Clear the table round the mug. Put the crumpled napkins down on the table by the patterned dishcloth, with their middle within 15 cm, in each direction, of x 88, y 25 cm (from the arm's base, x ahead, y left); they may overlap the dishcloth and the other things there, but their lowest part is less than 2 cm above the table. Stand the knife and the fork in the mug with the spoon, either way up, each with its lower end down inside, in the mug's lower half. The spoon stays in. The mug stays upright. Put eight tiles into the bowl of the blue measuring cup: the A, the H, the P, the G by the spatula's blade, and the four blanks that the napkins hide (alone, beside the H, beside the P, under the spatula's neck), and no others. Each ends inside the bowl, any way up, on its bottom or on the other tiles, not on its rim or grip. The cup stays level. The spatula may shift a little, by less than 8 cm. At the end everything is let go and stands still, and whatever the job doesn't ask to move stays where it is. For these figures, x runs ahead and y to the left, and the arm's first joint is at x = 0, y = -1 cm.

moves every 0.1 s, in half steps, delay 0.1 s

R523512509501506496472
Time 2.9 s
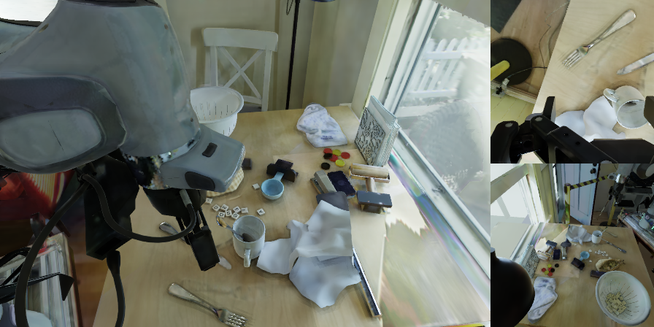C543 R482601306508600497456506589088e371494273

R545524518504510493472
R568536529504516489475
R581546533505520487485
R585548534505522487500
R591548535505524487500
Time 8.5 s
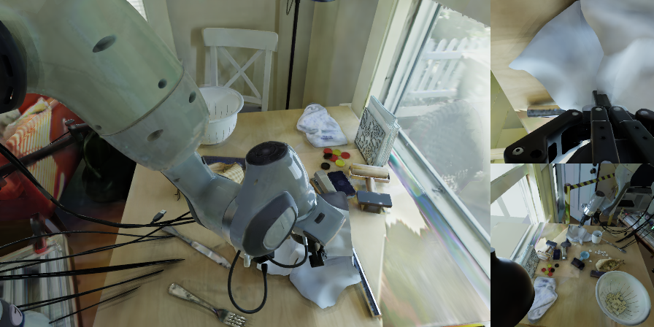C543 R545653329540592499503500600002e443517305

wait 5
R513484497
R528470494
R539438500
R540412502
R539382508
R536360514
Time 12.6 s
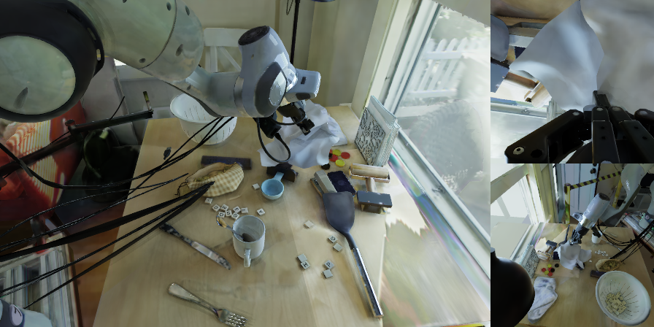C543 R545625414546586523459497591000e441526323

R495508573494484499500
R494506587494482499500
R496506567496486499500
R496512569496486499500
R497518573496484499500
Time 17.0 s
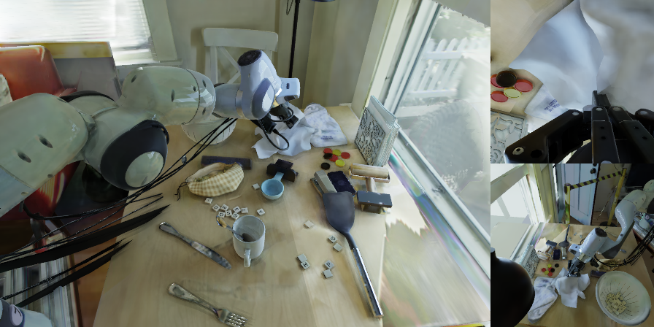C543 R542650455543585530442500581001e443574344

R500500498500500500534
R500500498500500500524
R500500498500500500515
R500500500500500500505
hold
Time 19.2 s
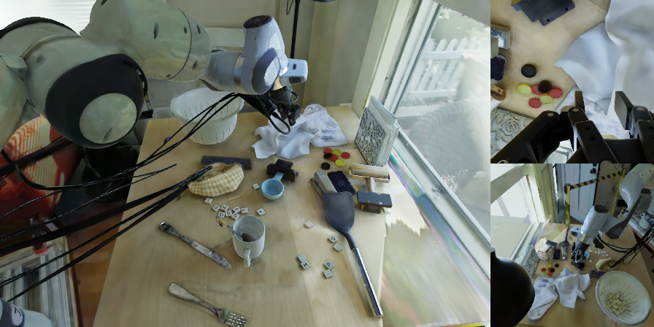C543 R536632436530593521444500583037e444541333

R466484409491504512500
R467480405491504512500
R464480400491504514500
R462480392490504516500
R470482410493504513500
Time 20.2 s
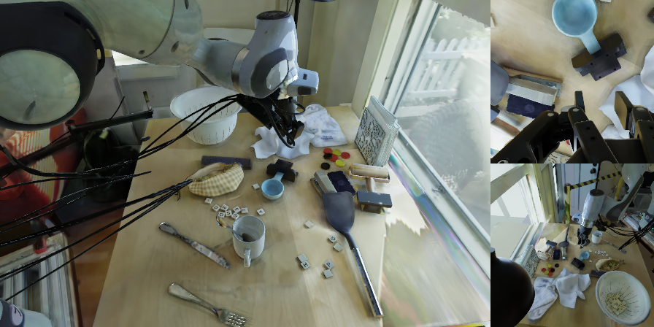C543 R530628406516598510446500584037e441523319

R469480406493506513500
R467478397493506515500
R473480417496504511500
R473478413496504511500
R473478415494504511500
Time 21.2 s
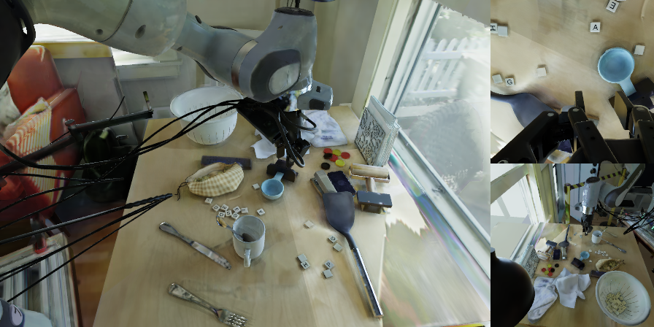C543 R526623380504600502448500585037e437513308

R482488459499504506500
R485486464499504504500
R487486465499506504500
R487488467499506504500
R487488467499506504500
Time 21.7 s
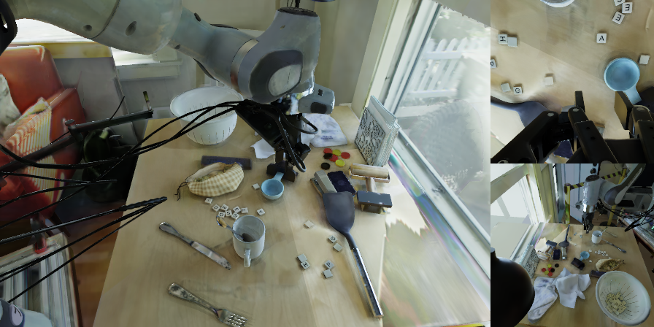C543 R524622374501600500448500585037e436511306

R489488467
R489490473
R490490479
R491490484
R491492486
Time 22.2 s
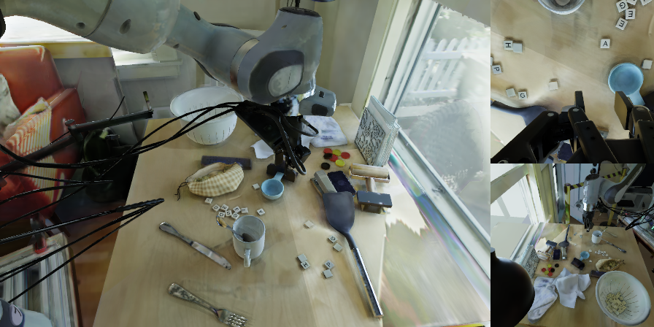C543 R524622372500600499448500585037e435510305

R493492486
R495492487
R496494489
R499496494
hold
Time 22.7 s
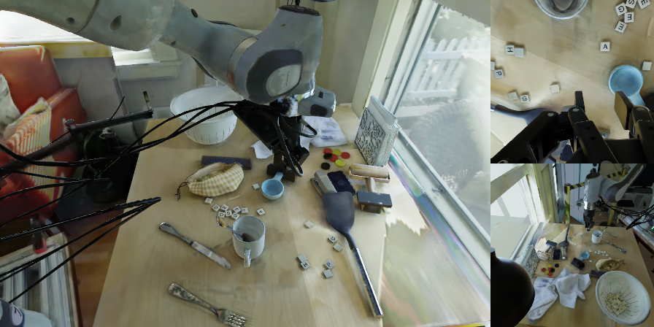C543 R523620370500600500450500586037e433509305

hold
R504504503
R504504503
R503502505
R503502505
R503502505
R503502505
R503502505
R503502505
R503502505
R503502505
R503502505
R504502503
R504502503
R504502501
R504502501
hold
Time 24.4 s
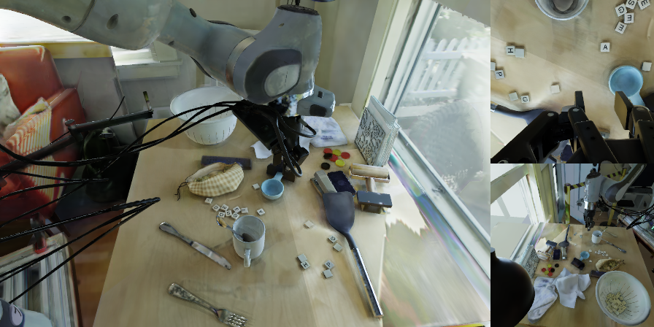C543 R522620370500600500450500586037e433509304

hold
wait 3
R515526499500496500505
R528552496500494502505
R539576492500492502500
R547590491498490500500
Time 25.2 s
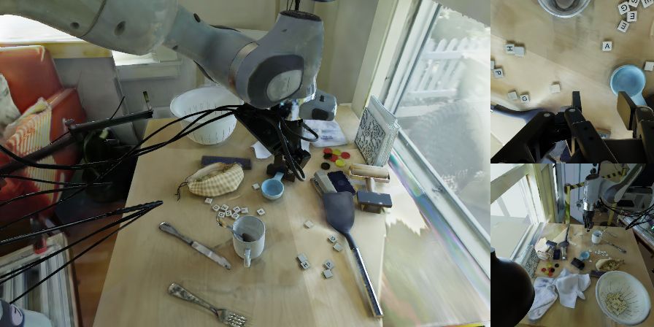C543 R524624370499600500449499586042e435511305

R553594491498488500500
R555594491498488498500
R555590491498488498500
R555588491498488498500
R542560493496490497500
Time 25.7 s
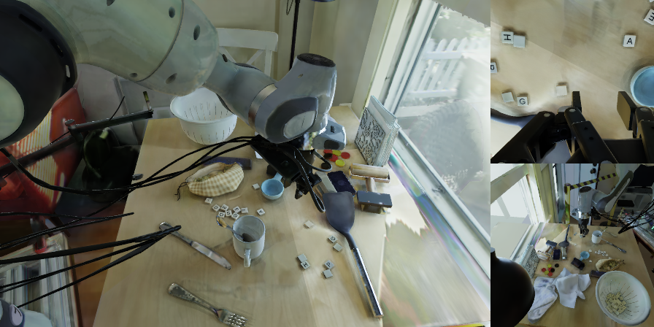C543 R531639368499600501444498583042e444519308

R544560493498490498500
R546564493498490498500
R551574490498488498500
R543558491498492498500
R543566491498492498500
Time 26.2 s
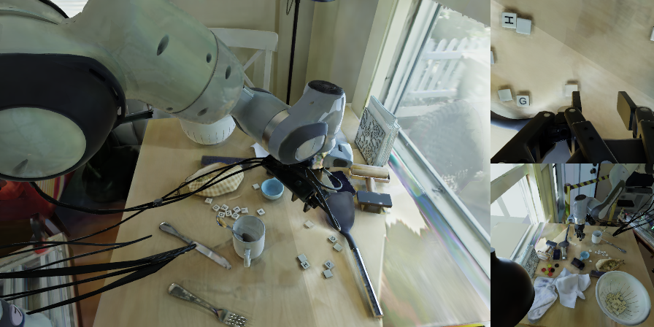C543 R537652367499600501440499580042e451529310

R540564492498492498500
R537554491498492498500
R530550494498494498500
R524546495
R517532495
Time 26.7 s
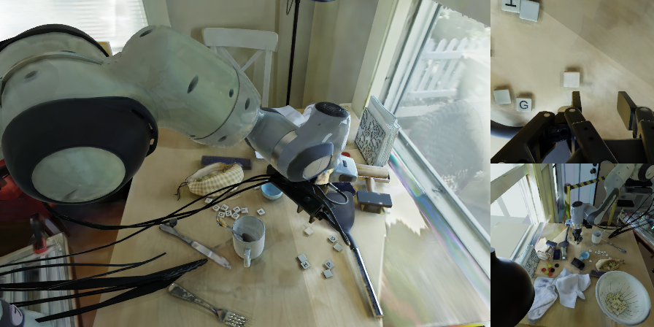C543 R542664366499600500437499577042e456538311

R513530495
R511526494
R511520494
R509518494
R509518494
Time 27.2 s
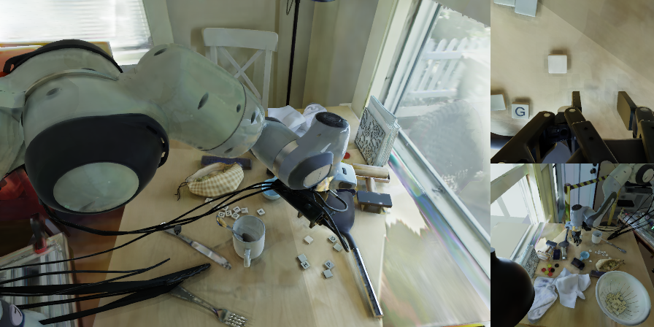C543 R543670366499600501436499577042e458543312

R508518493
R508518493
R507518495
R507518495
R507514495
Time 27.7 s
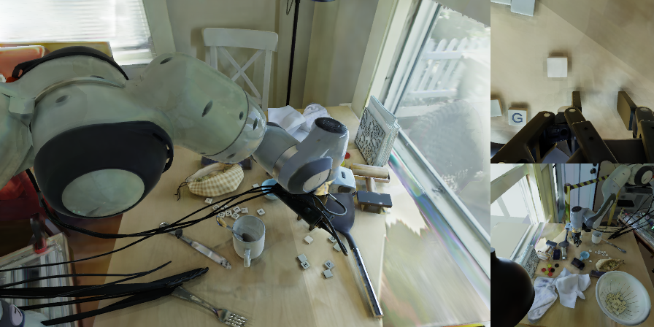C543 R544673366499600501436499577042e459545312

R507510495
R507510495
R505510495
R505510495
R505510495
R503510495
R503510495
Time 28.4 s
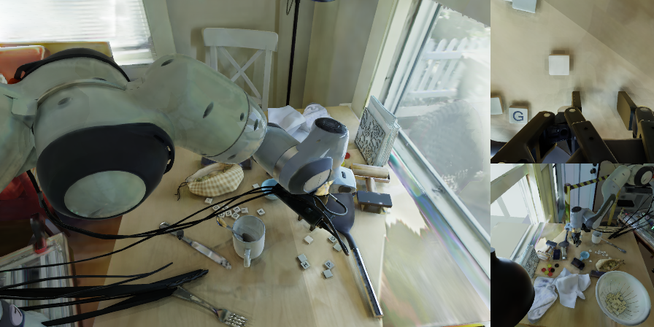C543 R544673366499600500436499577042e459546312

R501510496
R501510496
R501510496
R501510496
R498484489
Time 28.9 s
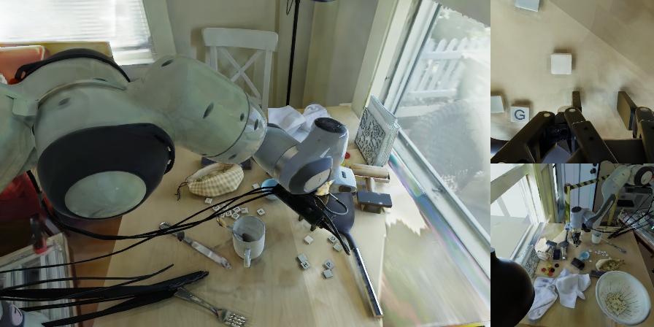C543 R545673366500600500435500576042e459545312

R498458481
R495452456500504502500
R491448437
R483450427
R476456440
R471472451
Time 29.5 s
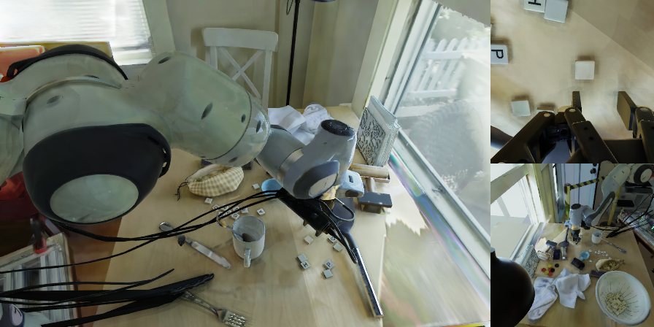C543 R547671359500600499437500577042e459543309

R471484463
R471490473
R475494481
R479492485
R482492490
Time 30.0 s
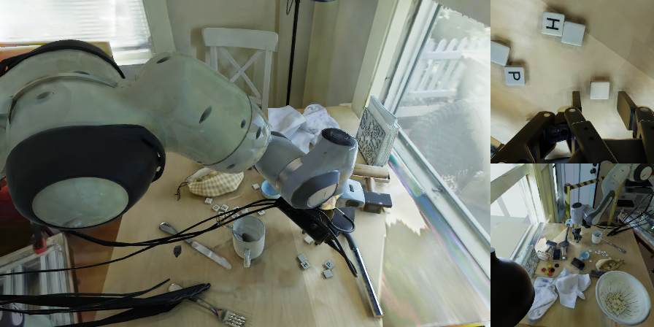C543 R545672354499600499437500578042e459541307

R486496491
R487492493
R489494494
R489496494
R489498494
R489502494
R489502494
R489502494
R489502494
R489502494
R489502494
R489502494
R489502494
R489502494
R489502494500500500460
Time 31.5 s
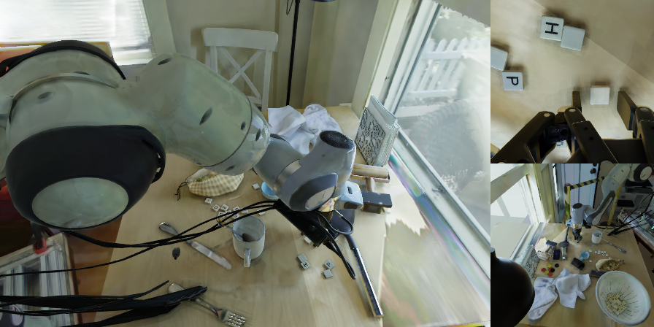C543 R545673354499600499437500578042e459541307

R489502494500500500460
R487502493502500500461
R482498498502500502472
R480498498502500502482
R480498498502500502483
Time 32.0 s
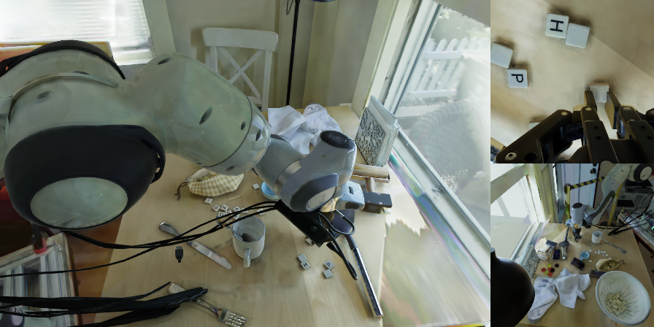C543 R546673353500600499437501578017e459541307

R480498498502500502483
R480498498502500502483
R480498498
R480498498
R480498498
R480498498
R480468498
R480436498
R468402518
R457370540
R438384561
R424412572499502506490
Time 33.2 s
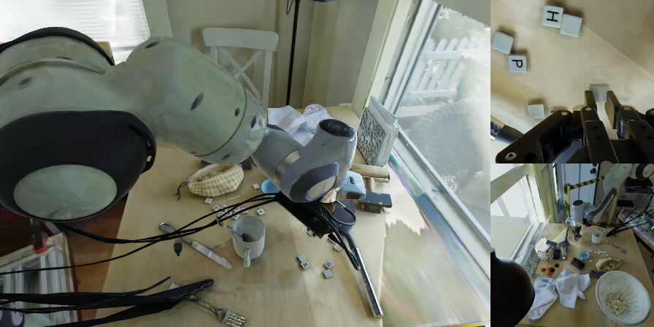C543 R546665357502600501436501577017e457537307

R416444578498504508490
R430468553496506507490
R434476551496506507490
R438476552496506507490
R436474562497506505490
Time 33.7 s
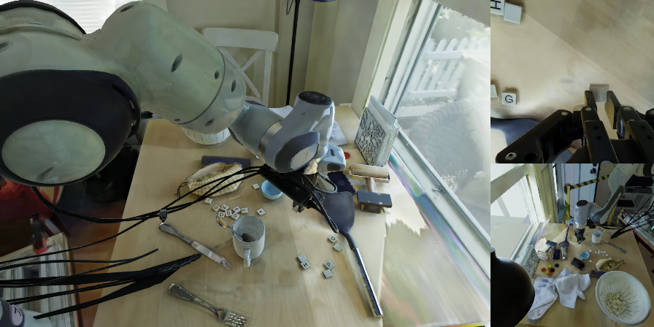C543 R537659371502600501435501576017e452532312

R447472548497506505490
R446474554497506505490
R445474556497506505490
R444474562497506505490
R453474549497506505490
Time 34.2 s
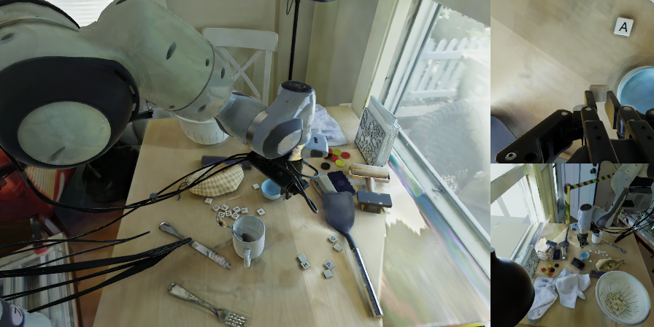C543 R529659383502600501435501576017e450532317

R458482544497506505490
R466488536497506505490
R473494533497506505490
R475496530497506505490
R483500523497506505490
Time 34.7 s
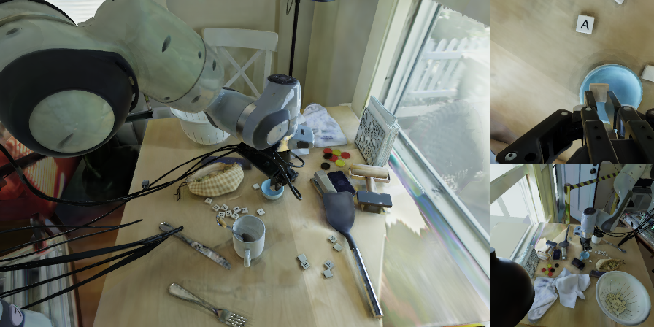C543 R523660391502600501435500576017e448533321

R487502514497506504490
R492502509497506504490
R494502507497506504490
R496500507498506502490
R498500508
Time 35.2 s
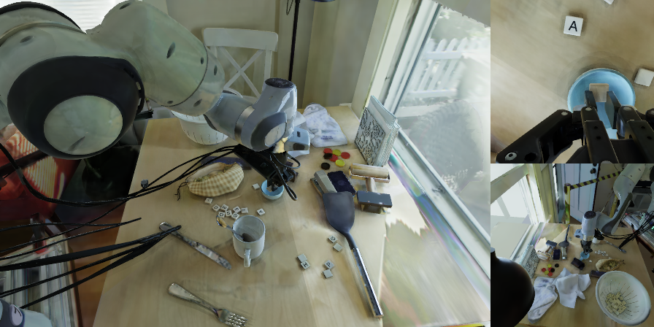C543 R521664393500600500435500576017e448535322

R498496508
R500490508
R501486506
R503484505
R503482505
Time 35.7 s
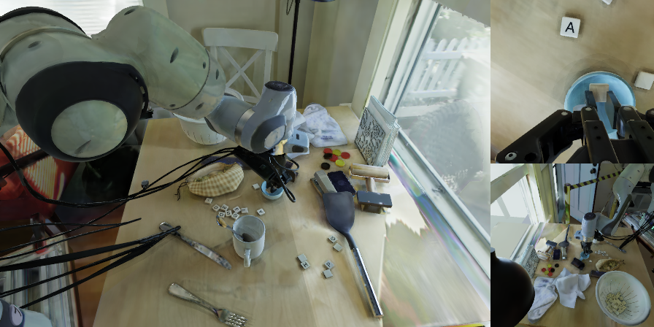C543 R520665394499600500435500576017e449536323

R503484505
R501484504
R498488500
R495492495
R493494492
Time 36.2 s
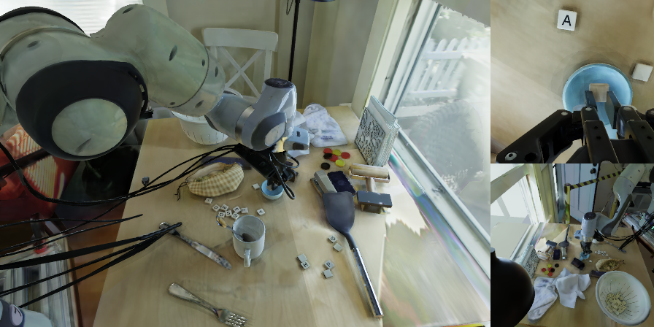C543 R521664395501600501437500578017e449536323

R495494493
R495494493
R497494495
R496496497
R496498499
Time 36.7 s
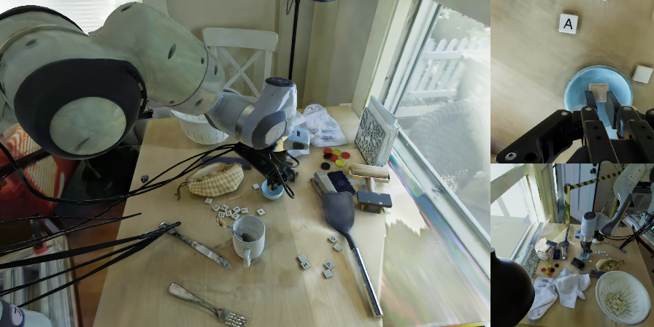C543 R521663394500600499437500578017e448536323

hold
hold
hold
hold
hold
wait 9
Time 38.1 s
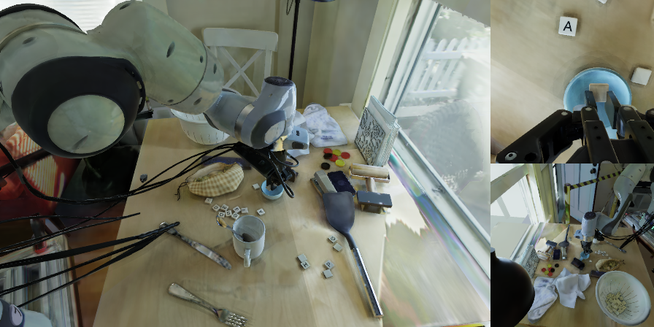C543 R520663394500600499437501578017e448536323

R502500500502500500514
R502500500502500500510
R502500500502500500510
hold
hold
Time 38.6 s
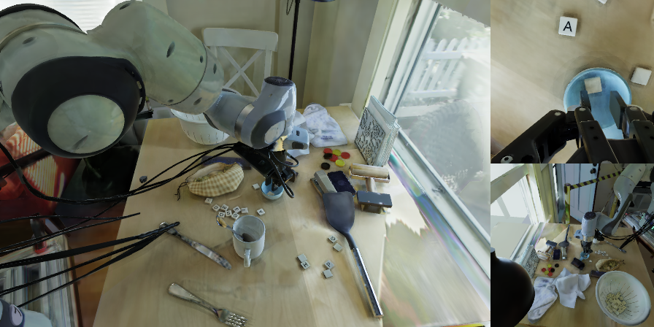C543 R520663394500600499437501578027e448536323

hold
hold
hold
hold
hold
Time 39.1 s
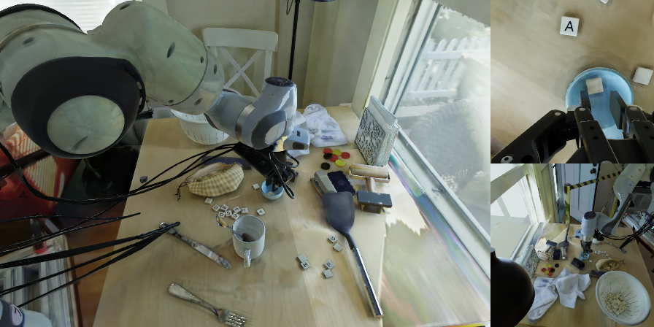C543 R520663394500600499437500578027e448535323

hold
R502480488500502500535
R508456473500504500535
R516458444500506502532
R519466418500506502523
R521482402498506502513
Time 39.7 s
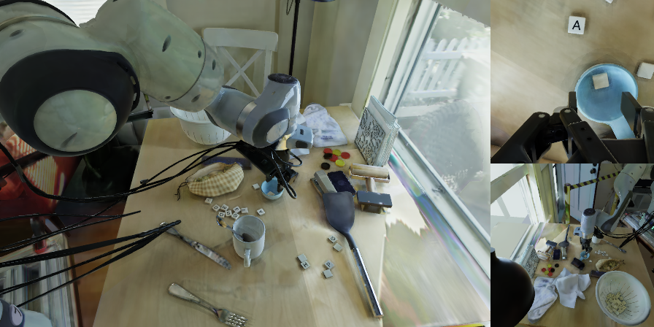C543 R523659391500600500439500579054e448533321

R520494398498506502500
R519500400500506502500
R518500404500506500500
R520500404500506500500
R522502406498506500500
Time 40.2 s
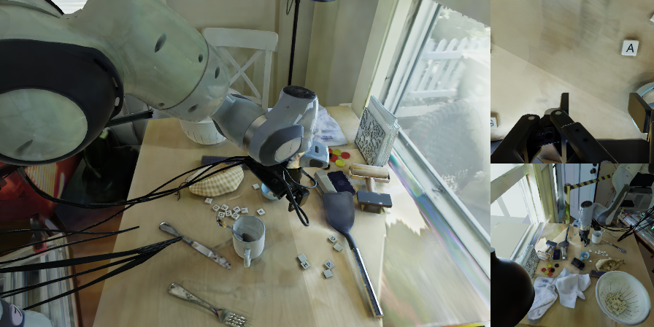C543 R527658374499600500443499582062e449528313

R522502406498506500500
R523506409500506500500
R523512411500506498500
R525516411500506498500
R525522411500506500500
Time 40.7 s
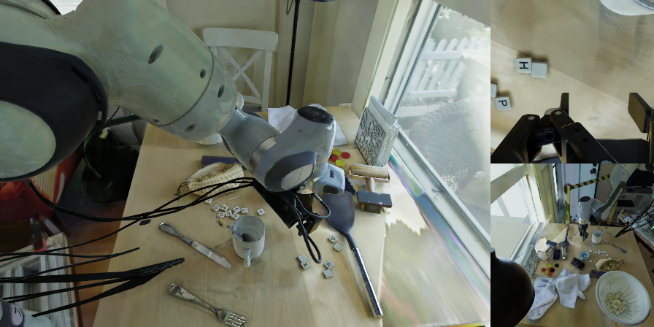C543 R532660356499600500447499585062e450525306

R523524419500506500500
R523524429500506500500
R518518455
R514526470
R514532482
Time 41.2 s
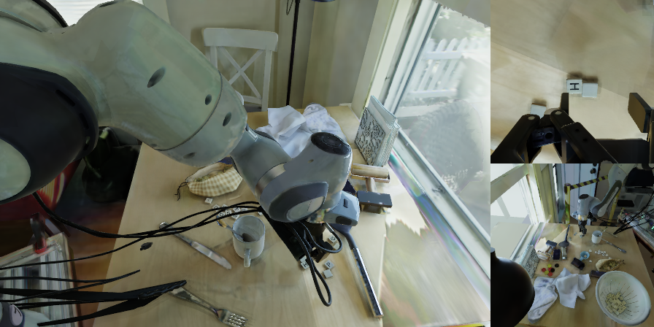C543 R536663339499600500451499587062e451526301

R513536486
R512540492
R513538497
R512536501
R514534503
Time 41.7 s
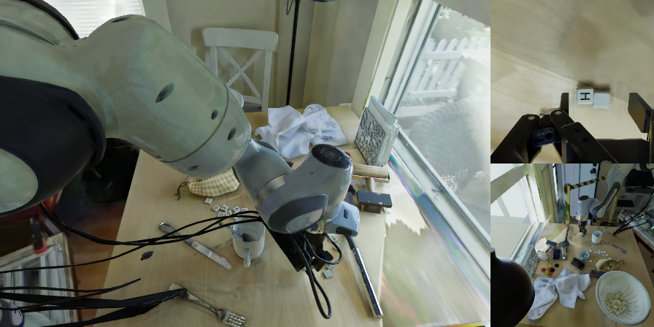C543 R535668336498600500451499587062e453527300

R515528505
R516524503
R518524504
R518522504
R518524504
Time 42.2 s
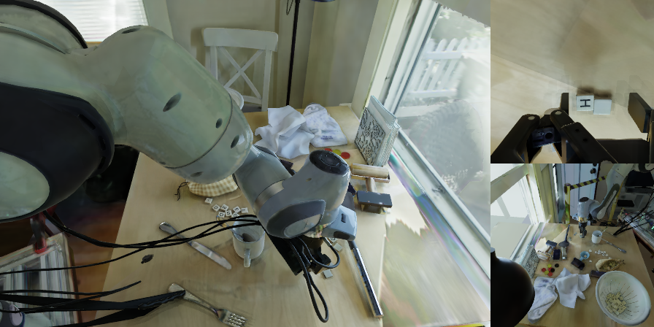C543 R535670336498600501452499587062e454529300

R520520504
R520518504
R520516504
R522514505
R522514505
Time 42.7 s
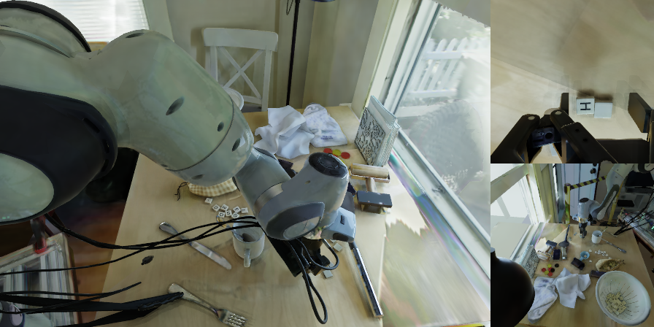C543 R535672336498600501452498587062e454530300

R520512504
R513510505
R507506504
hold
hold
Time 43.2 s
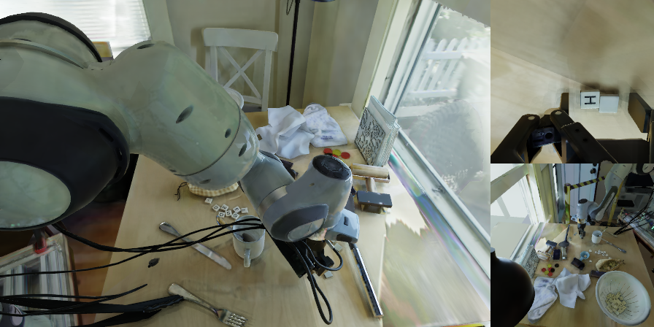C543 R538674337499600501451499587062e456532301

R496496497
R495496497
R495496495
R495496497
R495496497
R495496497
R495496497
R495496497
R495496497
R495496497
R496496497
R496496497
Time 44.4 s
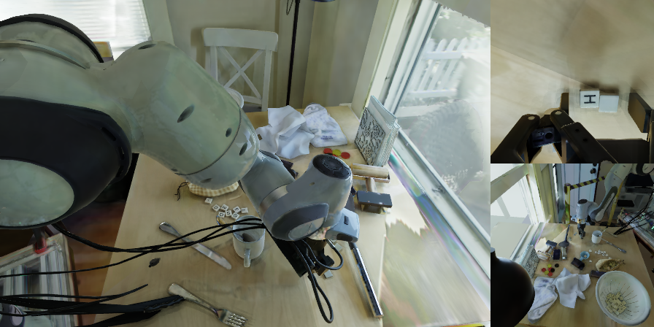C543 R538674337499600500451499587062e456532301

R496496499
R496498499
hold
hold
hold
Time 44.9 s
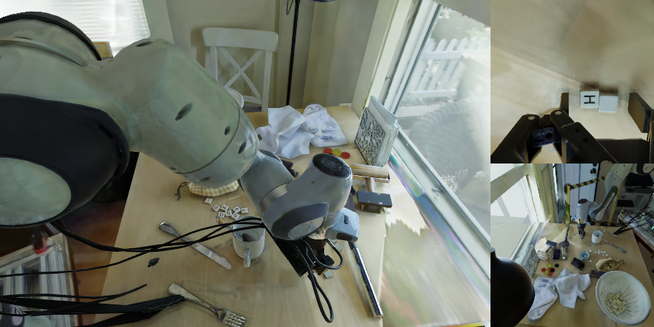C543 R537673337499600500451499587062e456532301

hold
hold
hold
R502500500500502498460
R502500500500502498460
R502500500500502498460
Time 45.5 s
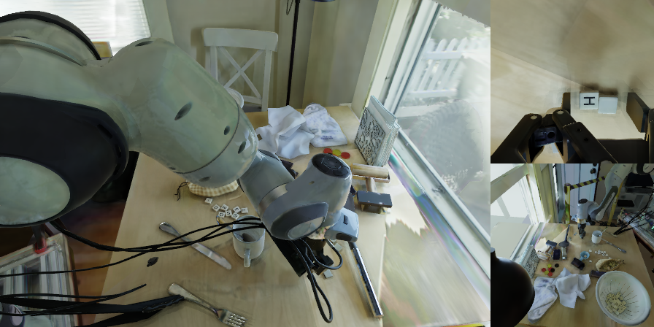C543 R537673336499600500451499587054e455532301

R502500500500502498460
R502500500500500498461
R502502502500500500465
R502502502500500500465
R504502503500500498465
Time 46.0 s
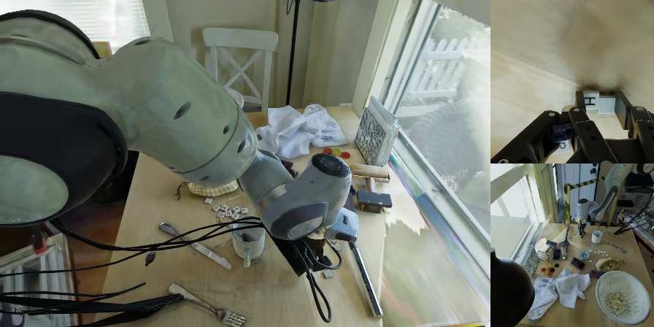C543 R537673336499600500451499587035e455531301

R504502503
R504502503
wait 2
R502470500
R500438498
R493406523
R482382547
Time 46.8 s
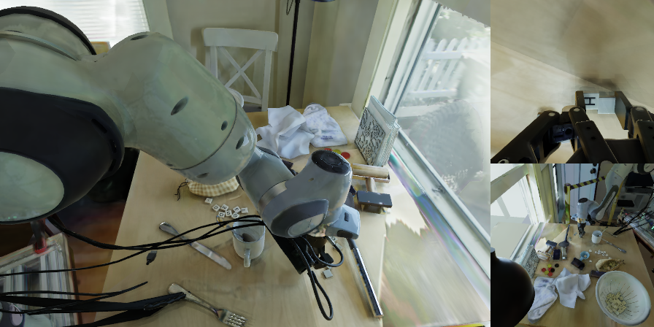C543 R538670337501600500451500587035e454530302

R466406573
R457438589498500508490
R454472592498500508490
R464494566500502508490
R472502564500502508490
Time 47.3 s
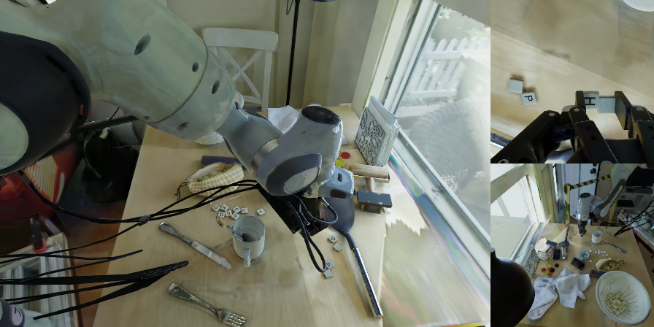C543 R535656351502600500451501587035e448523305

R478502567500502508490
R477502581498502508490
R485504570499502506490
R485506579499500506490
R487508581499500506490
